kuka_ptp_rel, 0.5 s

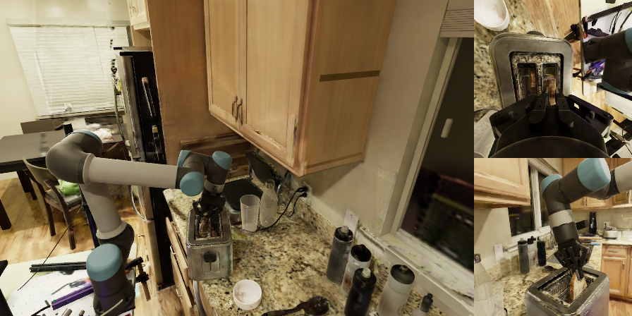R joints -198 -97 107 -83 -90 91, 384 17 226, -28 10 -95, -90 31 30, 12. Camera 127 -846 919, 39 82 -42, 90 -43 0

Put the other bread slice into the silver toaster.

PTP_REL {A1 -0.11, A2 -1.48, A3 2.26, A4 -2.70, A5 0.12, A6 -0.17}
GRIP(11.8)
